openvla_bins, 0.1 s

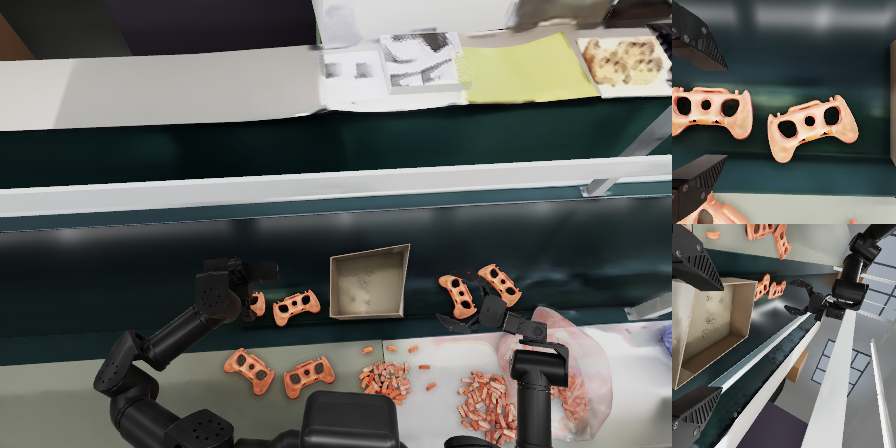R 275 185 1121, -88 -28 38, 32 -94 6, 108. L -250 224 1245, 5 42 91, 9 90 -42, 98. Camera 1287, 1 -46 -89

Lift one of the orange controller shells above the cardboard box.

126 128 127 129 128 124 255 129 129 128 127 128 133 232
